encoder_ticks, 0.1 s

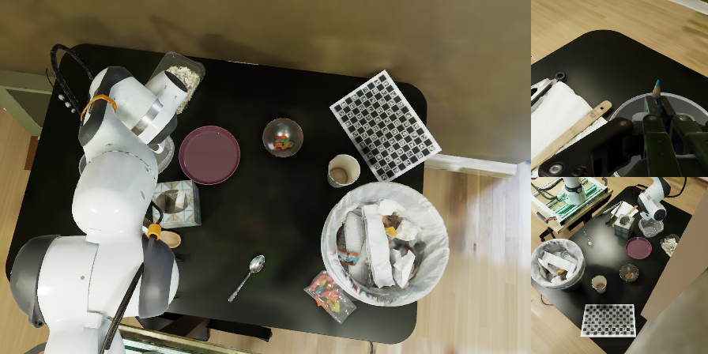R joints -4 43 16 -95 36 95 38, 486 264 191, -62 61 -49, 71 70 -1, 6. Camera 340 -230 1188, 21 5 -98, 20 -98 0
1997,2542,2228,970,2452,3126,2486,6

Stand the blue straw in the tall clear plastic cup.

2005,2581,2227,1007,2445,3131,2484,0
